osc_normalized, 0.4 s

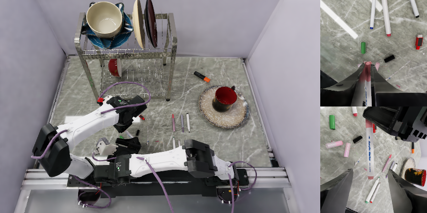R 120 120 136, 88 12 -46, 46 -45 77, 61. L 207 173 122, 35 35 -87, 72 -70 1, 11. Camera -172 20 956, 50 -3 -87, -1 -100 2

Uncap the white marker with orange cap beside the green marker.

[0.097, -0.087, -0.121, -0.010, 0.003, 0.040, -0.30, 0.004, -0.006, 0.009, 0.000, 0.000, 0.000, 1.00]
